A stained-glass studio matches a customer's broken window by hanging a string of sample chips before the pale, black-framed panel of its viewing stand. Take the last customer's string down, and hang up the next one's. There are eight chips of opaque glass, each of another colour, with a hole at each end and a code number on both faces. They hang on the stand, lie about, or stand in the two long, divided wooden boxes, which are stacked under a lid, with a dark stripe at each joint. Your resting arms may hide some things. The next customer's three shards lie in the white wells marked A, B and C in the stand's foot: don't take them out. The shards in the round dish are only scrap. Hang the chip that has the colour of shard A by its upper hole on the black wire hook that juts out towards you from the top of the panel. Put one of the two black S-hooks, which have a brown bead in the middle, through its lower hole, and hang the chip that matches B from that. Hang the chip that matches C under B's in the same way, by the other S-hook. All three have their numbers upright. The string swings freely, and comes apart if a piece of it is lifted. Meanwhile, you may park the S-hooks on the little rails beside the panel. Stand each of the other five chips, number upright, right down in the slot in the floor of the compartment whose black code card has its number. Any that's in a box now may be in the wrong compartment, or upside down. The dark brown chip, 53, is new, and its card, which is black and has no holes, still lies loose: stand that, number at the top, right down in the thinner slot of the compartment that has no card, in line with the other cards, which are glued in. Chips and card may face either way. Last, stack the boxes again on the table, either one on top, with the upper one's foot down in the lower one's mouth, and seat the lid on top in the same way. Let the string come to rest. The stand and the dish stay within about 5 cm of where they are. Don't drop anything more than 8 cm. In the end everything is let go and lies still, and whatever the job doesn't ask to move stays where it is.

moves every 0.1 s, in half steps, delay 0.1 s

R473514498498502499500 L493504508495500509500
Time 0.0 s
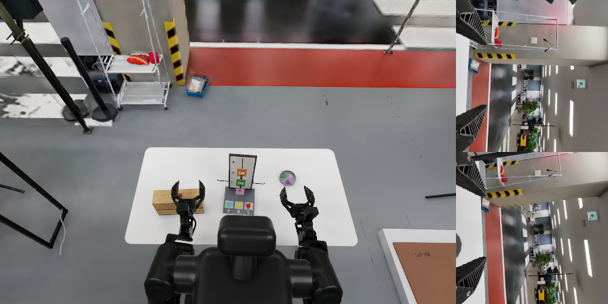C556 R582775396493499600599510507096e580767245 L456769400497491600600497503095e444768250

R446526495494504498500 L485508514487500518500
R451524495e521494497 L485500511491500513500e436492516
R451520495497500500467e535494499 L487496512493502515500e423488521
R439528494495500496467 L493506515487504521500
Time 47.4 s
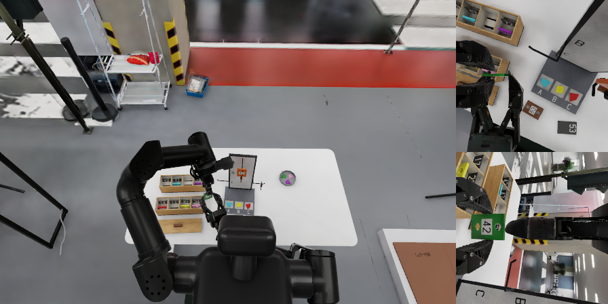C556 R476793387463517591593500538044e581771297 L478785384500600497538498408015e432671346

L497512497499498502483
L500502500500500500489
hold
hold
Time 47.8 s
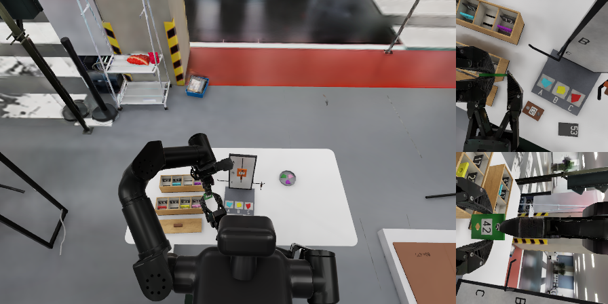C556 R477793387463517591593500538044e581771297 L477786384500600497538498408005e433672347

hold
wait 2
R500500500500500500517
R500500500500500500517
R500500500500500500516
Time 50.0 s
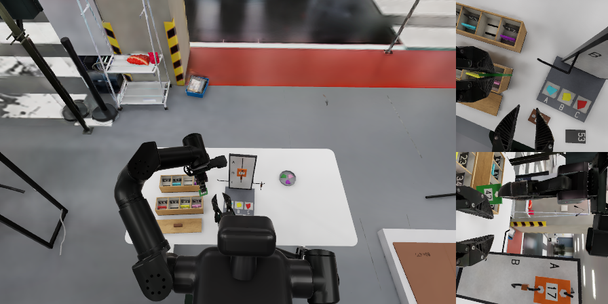C556 R494782384480517597598500520027e589770293 L469787390501600498534498406005e427673344

R556470512498520499500 L450502520501508498496
R565460514500522500500 L435504523500508497496
R542472510502514501500 L456502514
R543474508500514500500 L453502515501504498496
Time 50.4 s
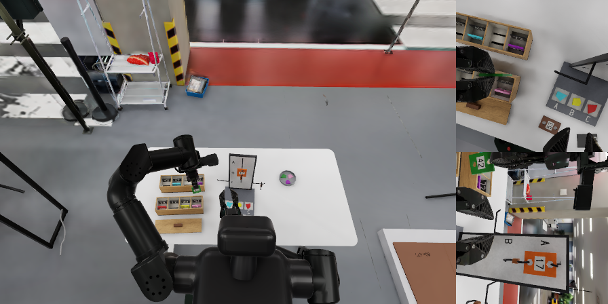C556 R504776386491517598600500509027e590770292 L459787393502600498530497405005e422673342

R556470512499520502500 L446502522503510497496
R563460515500522503500e491508476 L432504523503508497496
R542474510500514500500e488510471 L456504514
R525488514499510502500 L453502517501504498496
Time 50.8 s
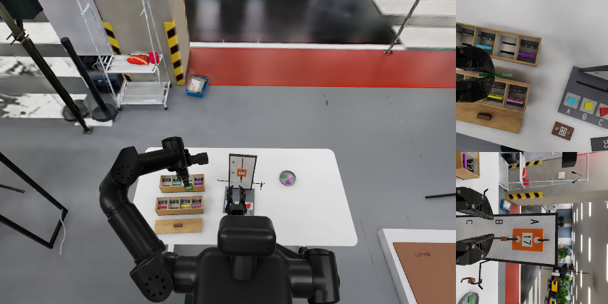C556 R514770389504517598600500496027e590770291 L449788397504600499523498403005e415675338

R523494523499508502500 L445502524500510497496
R526492528500508500500 L428504528501508496496
R518496534 L429504526503508497496
R508502536e486504504 L427504526503508497496
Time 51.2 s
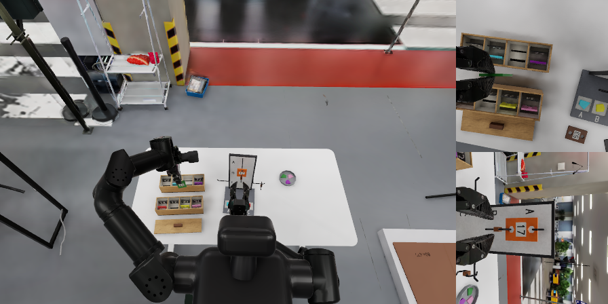C556 R518770393508517598600500492027e588771290 L438789402507600500516499401005e411676336

R505506536e485504502 L431504527503508497496
R506506521 L432506526501506498496
R505504507 L441506523501506498496
L449504519501506498496
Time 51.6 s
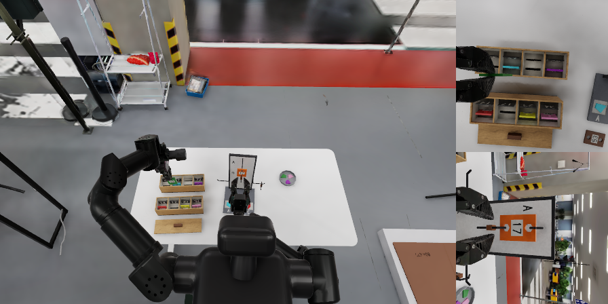C556 R518770398508517598600500492027e587771291 L425789407509600500509500400005e407680334

L458504514500504497496
L468502512
L475508510501502498496
L483512507
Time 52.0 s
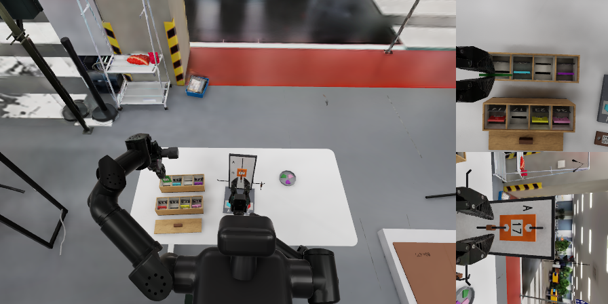C556 R518770398508517598600500492027e587771291 L419790409510599500506500400005e406683334

L486512504
L489510506500502500496
L489508506
L489510506
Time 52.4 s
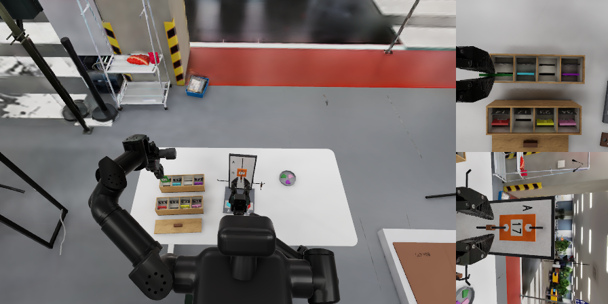C556 R518770398508517598600500492027e587771291 L416792410510599500505500400005e406685335

L492508506
L496504505
hold
hold
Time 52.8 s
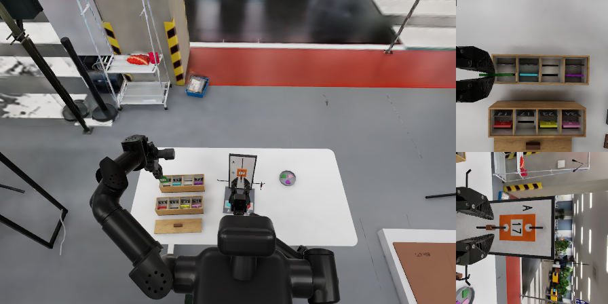C556 R518770398508517598600500492027e587771291 L415793410510599500505500400005e406686335

hold
R500500497 L502512501503502500496
R501500496 L500526497
R501500496500500500474 L501536493
R501500498500500500474 L500538494
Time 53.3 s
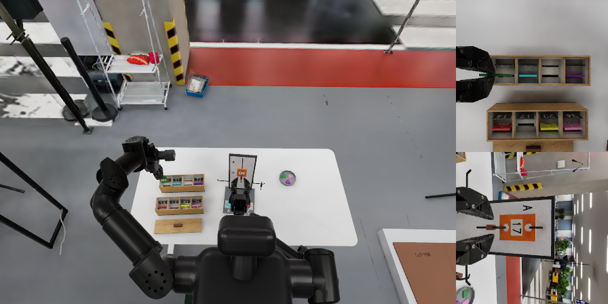C556 R518770398508517598600500492019e587771291 L415797410510599501504501400005e406688336

R501500498500500500482 L500532500
R501500498500500500492 L503526503
R498500493500500500492 L505518504
R499498489500500500492 L503512503
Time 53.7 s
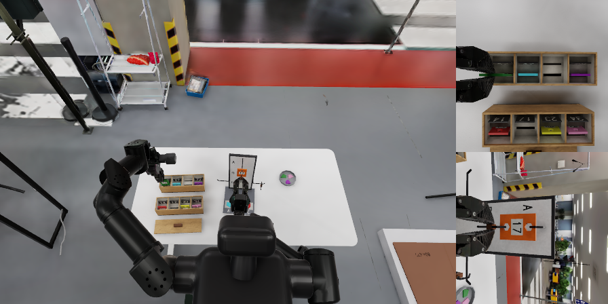C556 R518770397508517598600500492009e587771291 L415802410510599501504501400005e407691337

R499496486 L500508503
R499494486 L497506503
R498494487 L497506503
R499496489 L496506502
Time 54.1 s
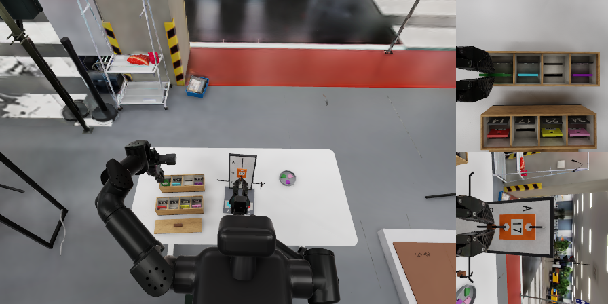C556 R518769395508517598600500492009e587771290 L415804411510599501504501400005e408692337

R501494493 L497506500
R501492496 L496506502
R500488497 L496506502
R500486497 L496506502
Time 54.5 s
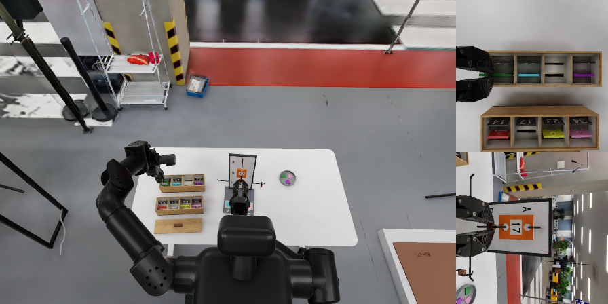C556 R518768393508517598600500492009e587771289 L414805411511599501504501400005e408693338

R499486492e492504488 L497504500
R499488489e492504485
R498496490
R504498493
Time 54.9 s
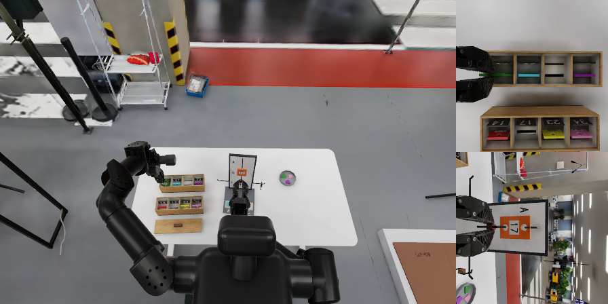C556 R518766392508517598600500492010e587772288 L414805411511599501504501400005e408693338

R506496490
R509498487
R506498487
R504500493
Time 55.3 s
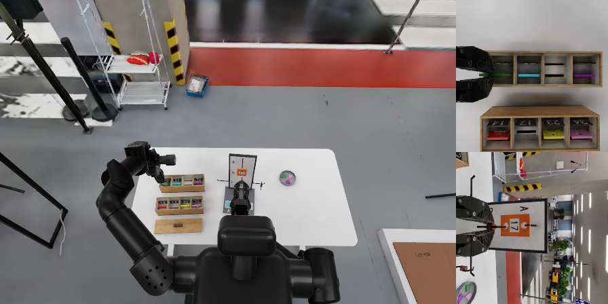C556 R519766389508517598600500492010e587772286 L414805411511599501504501400005e408693338

Re496502489
Re495502490
hold
hold
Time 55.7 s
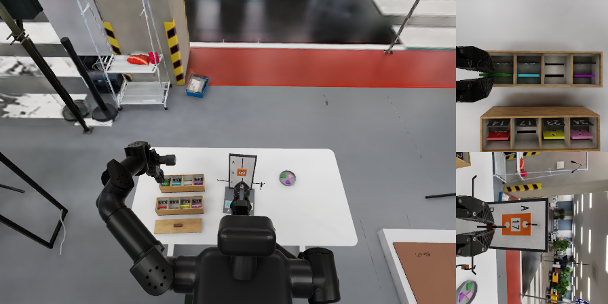C556 R519766389508517598600500492010e588772284 L414805411511599501504501400005e408693338

hold
R511516491 L504508498500502503496
R523536483 L508514497499502504496
R536560481 L514518496499502507496
R540568484 L514520496498502509496
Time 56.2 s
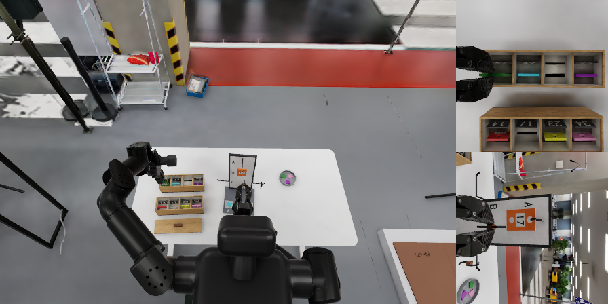C556 R524772387508517598600501492010e593771281 L415808411506600501504501400005e410693339

R533556489501500498491 L514518496499502507496
R534554503e518494473 L513518498498502506496
R537558516e516494479 L511520496498500506496
R538552517 L510518498
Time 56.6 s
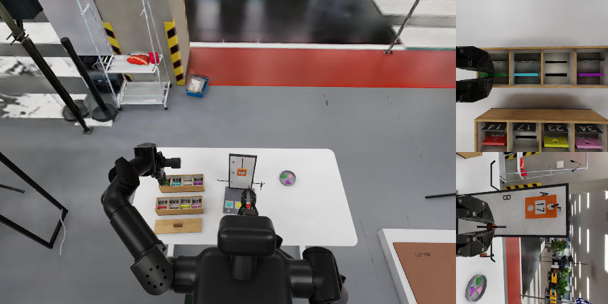C556 R530781388507515599600501493010e597769277 L415811411501600501504501400005e412694341

R534544522 L508512499499502502496
R530542526 L506506502
R524530518 L505502504500502500514
R512510508 L505500504501500498506
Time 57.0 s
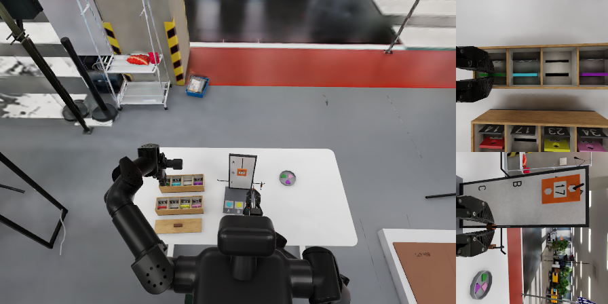C556 R535789392508516598600501492010e599768276 L415813411499600500504501400008e413695342

L507496504
L507494501
L508466499
L506440500
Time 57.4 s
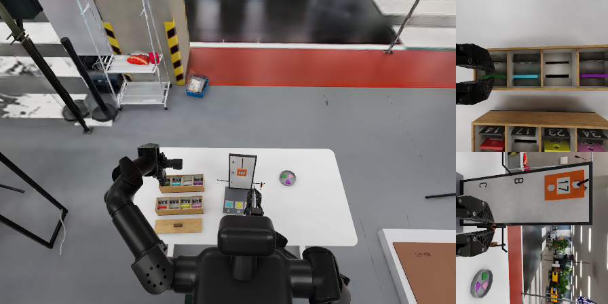C556 R535789392508516598600501492010e599768276 L415809411499600500504500400010e413692341

L532442494501496498500
L558458482501492498500
L554478481
L551476484500498497508
